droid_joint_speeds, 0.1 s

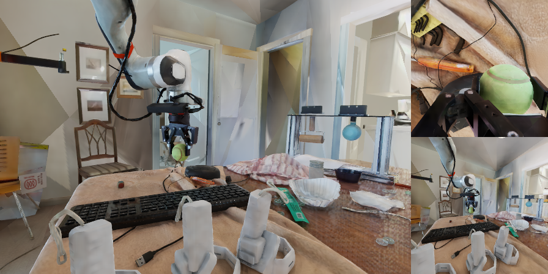R joints 27 31 -5 -101 2 133 -3, 625 253 117, 5 2 -100, -39 92 -1, 63. Camera 186 -389 246, 65 75 -9, 76 -65 2

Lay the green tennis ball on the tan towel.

[0.17, 0.06, 0.04, -0.05, -0.05, 0.10, 0.21, 0.74]
